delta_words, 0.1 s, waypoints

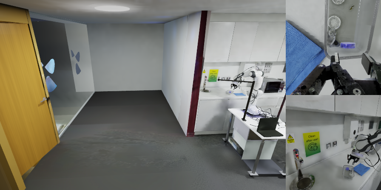R 1841 1039 3009, -17 96 21, -64 -27 72, 46. Camera 1141, 0 36 93, 100 0 0

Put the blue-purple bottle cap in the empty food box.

R left 9 down 14 away 8 tipnear 1 cw 1 open 1
